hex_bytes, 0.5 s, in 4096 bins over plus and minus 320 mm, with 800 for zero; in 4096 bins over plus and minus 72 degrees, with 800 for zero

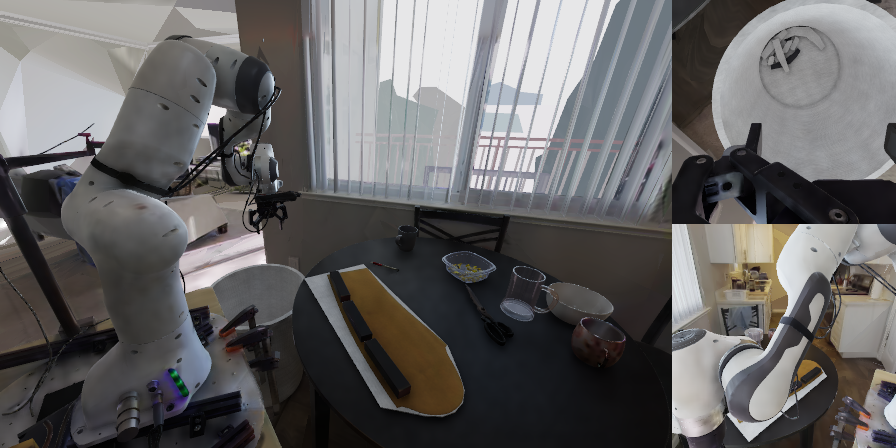R -265 457 996, 1 100 0, -87 1 -48, 88. Camera 627, 0 39 92, 100 0 0

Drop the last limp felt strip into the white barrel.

801802800800800800001
